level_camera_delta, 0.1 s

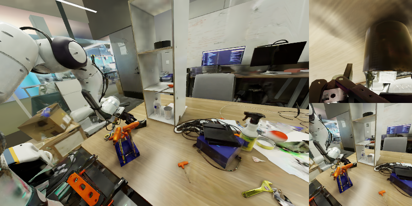R -215 505 700, 67 74 7, -15 4 99, 82. Camera 552, -4 42 91, 99 10 0

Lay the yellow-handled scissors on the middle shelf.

R485455496499500500500
